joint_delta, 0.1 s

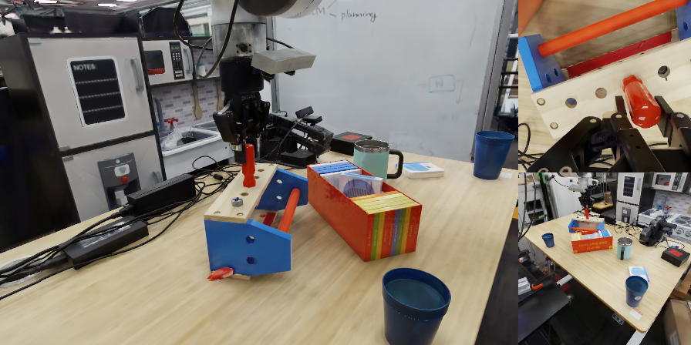R joints 5 41 10 -88 -8 129 10, 689 155 180, -1 1 -100, -10 99 1, 32. Camera 302 567 360, 61 -70 -36, -76 -64 -5

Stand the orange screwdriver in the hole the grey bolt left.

R500496500496500500500541
